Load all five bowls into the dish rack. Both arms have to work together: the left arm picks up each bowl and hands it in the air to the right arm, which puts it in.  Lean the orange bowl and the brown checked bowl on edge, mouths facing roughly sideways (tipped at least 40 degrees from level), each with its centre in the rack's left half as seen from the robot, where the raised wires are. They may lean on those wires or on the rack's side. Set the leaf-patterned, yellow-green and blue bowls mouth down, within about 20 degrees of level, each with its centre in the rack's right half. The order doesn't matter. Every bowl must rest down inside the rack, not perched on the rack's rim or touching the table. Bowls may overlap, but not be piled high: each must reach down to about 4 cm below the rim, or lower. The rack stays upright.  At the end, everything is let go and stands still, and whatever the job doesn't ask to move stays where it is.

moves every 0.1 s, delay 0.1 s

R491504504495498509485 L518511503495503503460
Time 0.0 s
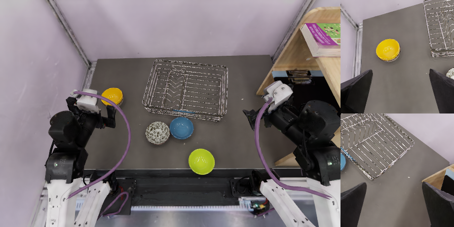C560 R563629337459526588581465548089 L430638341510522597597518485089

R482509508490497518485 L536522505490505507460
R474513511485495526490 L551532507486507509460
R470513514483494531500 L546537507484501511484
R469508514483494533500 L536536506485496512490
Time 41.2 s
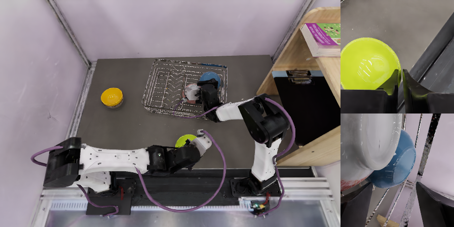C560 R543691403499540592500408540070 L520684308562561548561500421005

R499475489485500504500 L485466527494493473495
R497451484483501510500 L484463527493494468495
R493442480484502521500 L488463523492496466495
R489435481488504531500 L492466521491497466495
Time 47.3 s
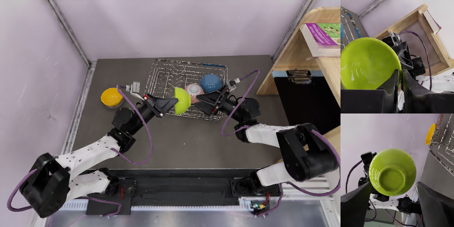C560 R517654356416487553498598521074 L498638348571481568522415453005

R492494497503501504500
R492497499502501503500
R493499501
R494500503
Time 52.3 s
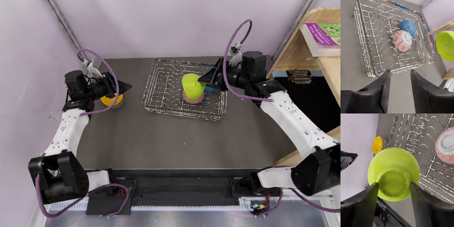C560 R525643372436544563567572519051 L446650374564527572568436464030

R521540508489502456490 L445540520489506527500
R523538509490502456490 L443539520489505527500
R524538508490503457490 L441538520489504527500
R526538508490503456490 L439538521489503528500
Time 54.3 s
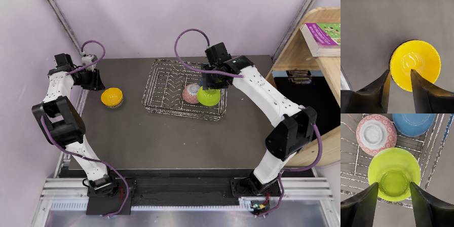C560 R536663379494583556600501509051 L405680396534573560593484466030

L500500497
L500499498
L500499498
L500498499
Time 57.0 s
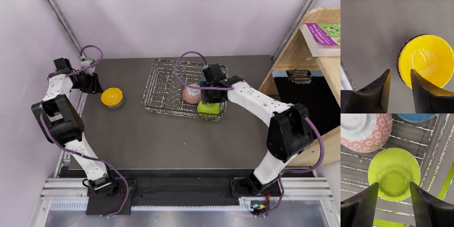C560 R538686375497585553600498510051 L400686395533574559593484468030

R503497502505500502490 L502505501
R503498501504500501490 L502507501
R504498500503500501490 L503509500
R505499499503500501490 L503510500
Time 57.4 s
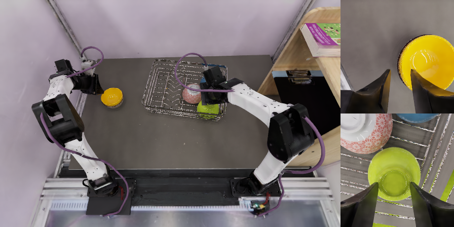C560 R538687375496584555600499509051 L400688395533574559593484467030

R505499498 L503509501
R505500498 L503509502
R505500498 L503507502
R505500498 L503504502
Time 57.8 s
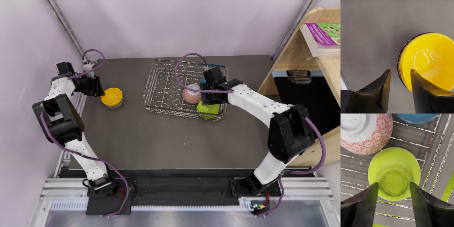C560 R538687375496583555600499509051 L401691395533574559593484467030

R505500497 L503501502
R504500497 L503501501
R504500497 L503501501
R504500497 L503501500
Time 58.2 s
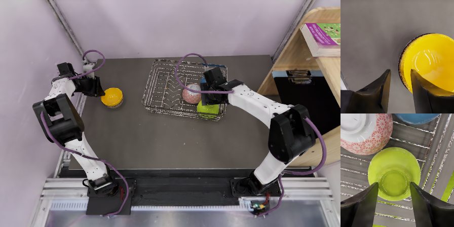C560 R538687375495582556600499510051 L401691395533573559593484467030

R503500498
R502500499
hold
hold
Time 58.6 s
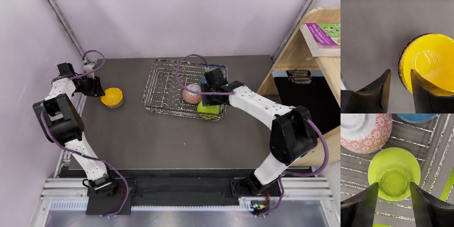C560 R539687375495582557599499510051 L401692395534573559593484467030

R501500500500500500520 L501500500499500499470
R501500500500500500520 L501500500499500499470
R501500500500500500520 L501500500499500499482
hold
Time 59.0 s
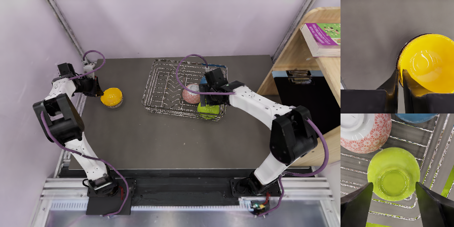C560 R539687375495582557599499510069 L401692395535573559593483467004

hold
hold
hold
hold
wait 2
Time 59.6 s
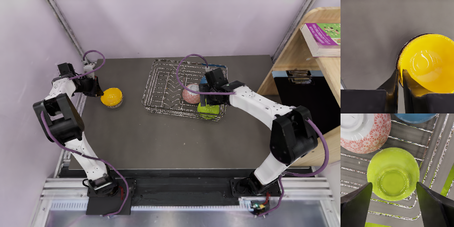C560 R539687375495582557599499510070 L401692395535573559593483467004

hold
hold
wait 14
R498480495501498500500 L499485500
R497459490502495500500 L499471500
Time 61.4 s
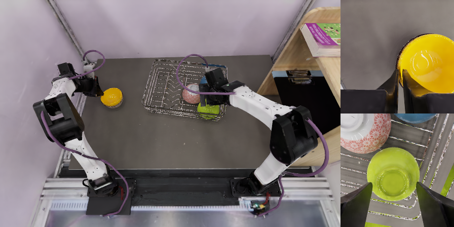C560 R539687375495582557599499510070 L401692395535573558593482467004

R494446476505489499500 L500455500
R490437465508483498500 L502447498501501501496
R486440454510479497500 L520448487502507503496
R487449449509477495500 L539452477503514505496
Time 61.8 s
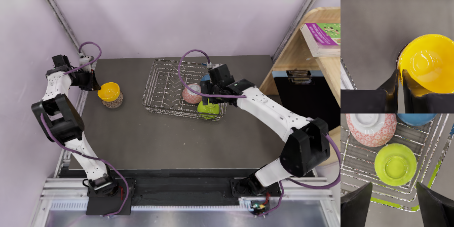C560 R538671369489577563598499519070 L400681397535573559593483467004

R491460448507477493500 L556455469504520507496
R493468449505478490500 L563454467506525509496
R488471450506477489465 L562460465506526509496
R484470451507476489465 L558468464504526510496
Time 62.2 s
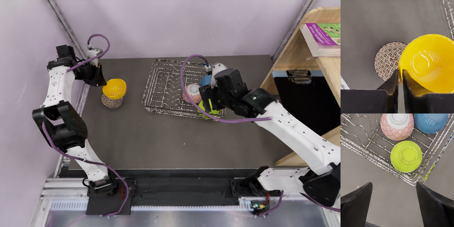C560 R532654354473568568591495541065 L417666391541572556586490450004

R476471456510475490476 L557475464504525510496
R470470461513474491500 L558478464504526510496
R461477469515474492500 L558478465506526511496
R453483475516475492500 L558479464506526511496
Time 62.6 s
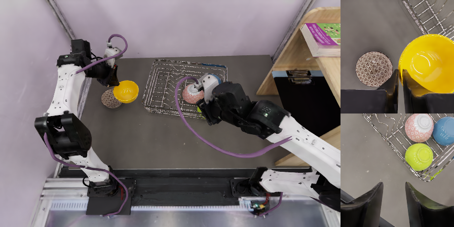C560 R523646338457563564575485565036 L437657383549574547570498429004

R445492485517476493500 L557482465507525511496
R437497492517477495500 L557485467507525511496
R431507500517478496500 L557487469508524510496
R428515503516479496500 L556488470509524510496
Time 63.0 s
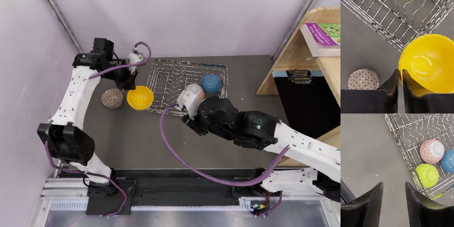C560 R508643329443557559553471580036 L458653372554576535548506412004

R434518504514481497500 L556489471510523510496
R440515504512482498500 L555488473510523509496
R452509502510486500500 L548489477510520508496
R462505501508489501500 L540491482509517507496
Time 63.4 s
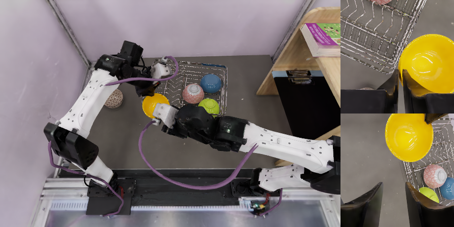C560 R491649330435554554536460584036 L478651362556579524522514403004

R474503500505492501500 L526498491507512506496
R482504500503495500500 L517502496505508506496
R487505500501497500500 L507505502503504505496
R489507500 L502504504503502504496
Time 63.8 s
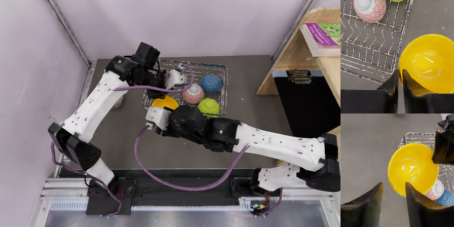C560 R486648330431550552531456584036 L488649357556580521509520402004

R490508500 L499503505503502502496
R490509500 L499502505503502502496
R492508500 L500502504503502501496
R494505499 L500502504502502501496
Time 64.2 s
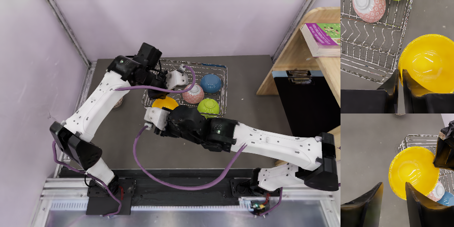C560 R484650330431550551530456584036 L488650357555581521508520402004

R497500499 L500502504
R499498499 L500502503
R500498500 L500502503
L500501502
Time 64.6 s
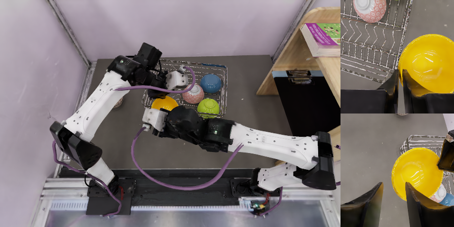C560 R483651330430551551529456585036 L488650357554581521506522403004

L501501502
hold
hold
hold
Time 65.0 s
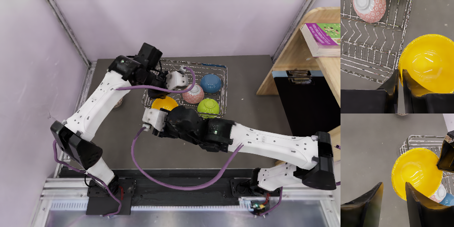C560 R483651330430551551529456585036 L488650357554581521506521402004

hold
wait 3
R498506504496499503500
R497511507492498505500
R496514509491498506500
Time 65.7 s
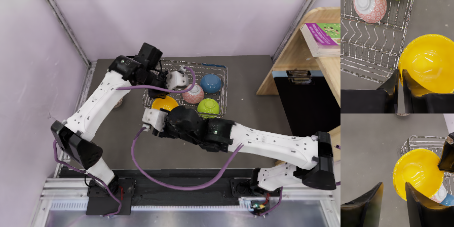C560 R482651329429550549529457585036 L488650358554581521506522403004

R497517511492500505500
R496516508494500504500
R495516506496500502500
R496515506497501501500
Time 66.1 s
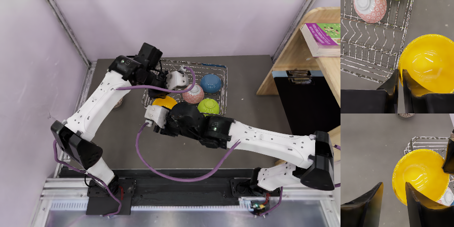C560 R482654332427550546529462588036 L488650358554581521506522403004

R497515508497502501500
R498515508498502501500
R500515509498502501500
R500512508498502501500
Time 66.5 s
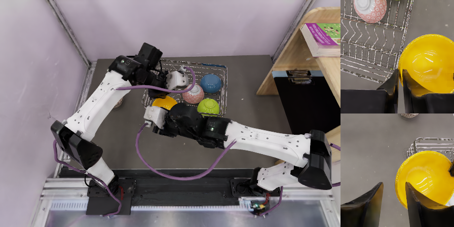C560 R481656332426550544528463589036 L488650358554581521506522403004

R500509507
R500507506
R501507505
R502507505
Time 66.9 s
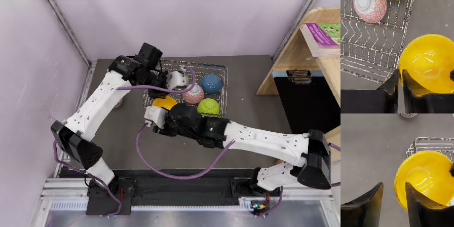C560 R480657333426549545529463588036 L488650358554581521506522403004

R502508505498502499500
R502507504
R501505502
R501502500
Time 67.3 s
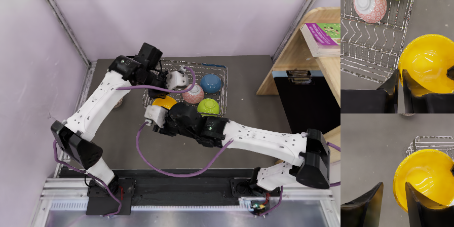C560 R481659334426550545529464589036 L488650358554581521506522403004

R500500500
hold
hold
R500500500500500500465
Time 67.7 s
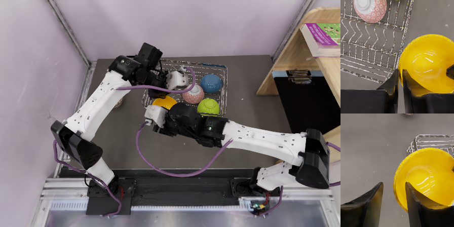C560 R481659334427551545530465589036 L488650358554581521506522403004

R500499500500500500465
R500500500500500500478
hold
hold
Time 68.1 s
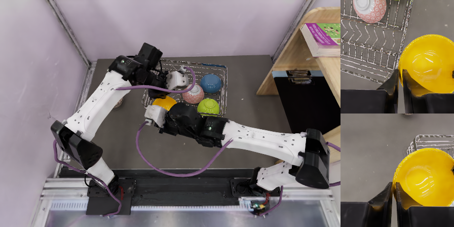C560 R481659334427551545530464589006 L489650357554581521506522403004

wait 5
L500500500501499500531
L500500500501499500531
L499500500501500500526
L498501499
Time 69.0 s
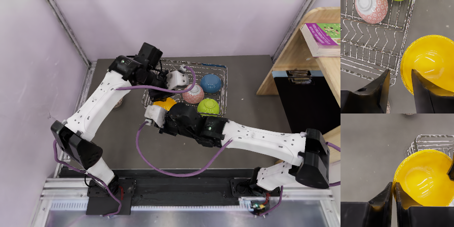C560 R480659334426551545530465589005 L489650358555581522506523403033

L498501497
L498502497
L498502497
L487482492499499500500
L477463486499498500500
L462458485499489496500
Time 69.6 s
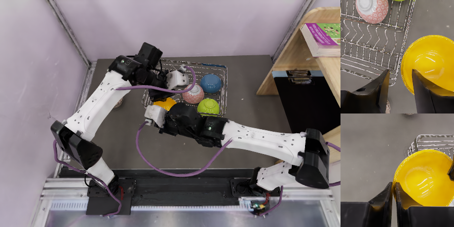C560 R480659334426551545530465589005 L488648358555581523507523403034

L451463485500479493500
L445483484497472491500
L447494487496469490500
R501496517495505507496 L453505500496468489500
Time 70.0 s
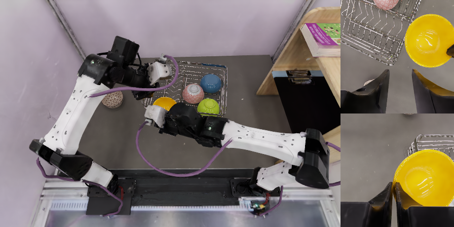C560 R481659334426551545530465589005 L474636354555576536527525407034

R501493533489509514496 L456512511498467488500
R501490547483514521496 L459520518499466487500
R496485552481515525496 L461522522500466487500
R489478549481514529496 L462521525502466486500
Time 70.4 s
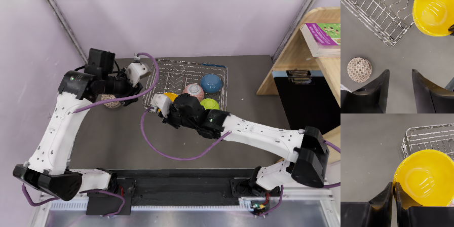C560 R485662344429551548542477588005 L458641353547572550558517420034

R484468547482514532496 L461520527503466486500
R482461549483514534496 L460521528504466486500
R484459550484515535496 L460520528504465487500
R485461552484515534496 L459519528505465487500
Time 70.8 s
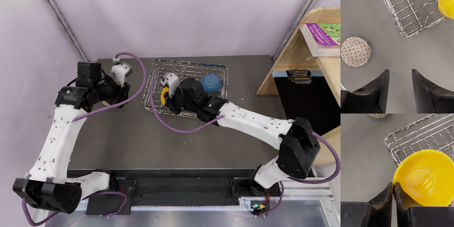C560 R485662360428546552560505580005 L446649358535568564583509445034

R487463552483515533496 L458519528505465487500
R487463552483514533496 L456520527505465487500
R488462552484515533496 L456520527505465487500
R489462552484515533496 L456520526505465488500
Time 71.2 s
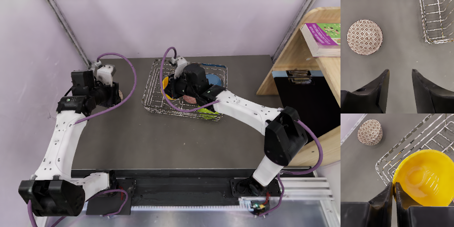C560 R484659376428539557569535563005 L433658363518565574597500476034

R490462552484515533496 L455520526505465488500
R491462553484515533496 L453523526504464488500
R493462553484516532496 L452527526503464487500
R493463553484516532496 L451529525503464487500
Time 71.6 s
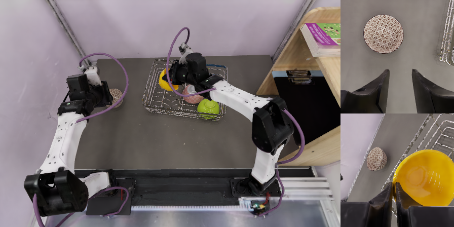C560 R484656392430533564567562541005 L421664368500562579599489509034

R494463553484516532496 L451529524503463488500
R495465553483517531496 L451528523503463488500
R497468553483517530496 L451528522503463489500
R498479545484515526496 L460533520503469491500
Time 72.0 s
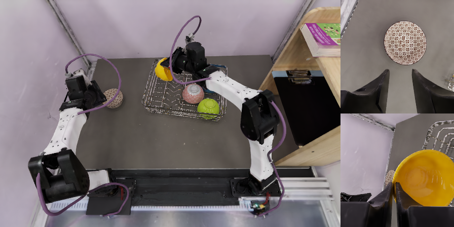C560 R482651408434527570553583519005 L408673374481563575589478541034

R499492537486513522496 L470536517503475493500
R499501523490509515496 L483532514503483496500
R498504514494506511496 L490526510503489498500
R498495508498504507496 L493515508503493500500
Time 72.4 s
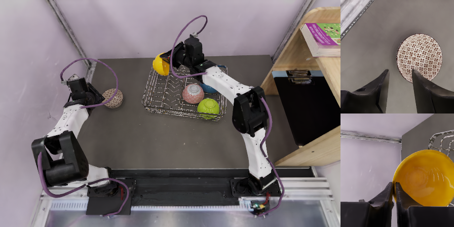C560 R481654418438527574540592500005 L401683378470565570576472559034

R499486505501502506496 L494508506503496501500
R499483505503502505496 L494506505501497501500
R499483504503501505496 L495507503
R499483504504501504496 L496509501
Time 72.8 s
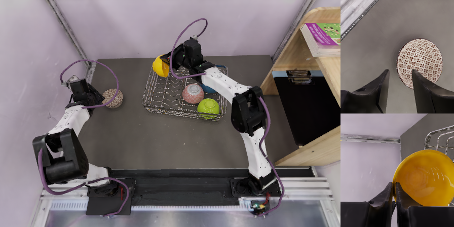C560 R481655419439528574538593496005 L400683379468563571574470560034

R499483504504501504496 L497509501
R499484504504501504496 L497508501
R499485504504501503496 L498505500
R500487503503501502496 L498503499
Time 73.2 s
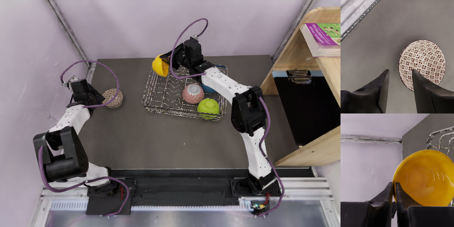C560 R481654419439526574536593497005 L399685380467563570573471562034

R500490503
R500496501
hold
R500504500
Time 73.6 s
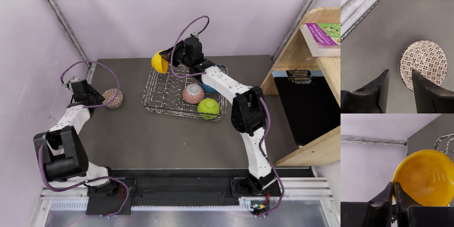C560 R481650420439522576534594500005 L399685379466563570573471562034

R500504500
R500504499
R500504499
R500504499
R500504499
R500504499
R500504499
R500504499
R500504499
R500504500
R500504500
R500504499
R500503499
R500502500
R500502500
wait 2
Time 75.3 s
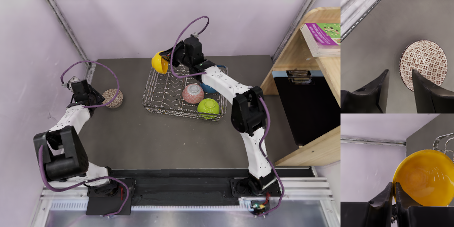C560 R481651420439523576534594499005 L399685379466563570573471562034

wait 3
R501518504 L502504501
R502536508500499499496 L503508502
R501547508 L503513502
R499551507 L504514504
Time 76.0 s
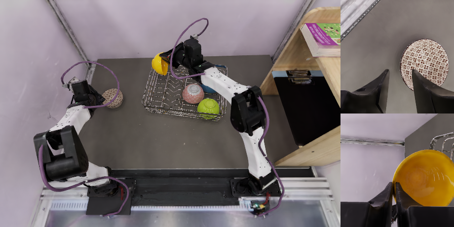C560 R481656421439524576535594498005 L399687379466564569573471562034

R498538504 L504514505
R496520503504498501496 L504512507
R496506502506498502496 L503515508503499501500
R497502501507498503496 L504520509503498501500
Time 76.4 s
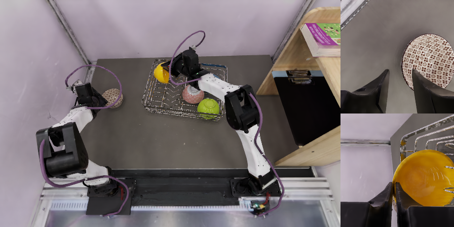C560 R481672423440530575537593493005 L401692379467565569573472562034

R498506500506498502496 L503517508502498501500
R498512499504498501496 L501510508503498501500
R498515499503498501496 L499500508504498501500
R498515499503498500496 L497496507504498501500
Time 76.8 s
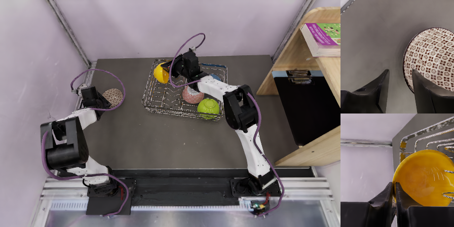C560 R481674423440526575536593496005 L402698380468565568573472562034

R498509499503498501496 L498497505502498501465
R498503499503498501496 L498498504501499501465
R499499498504498501496 L498499503501499501479
R499499498503498500496
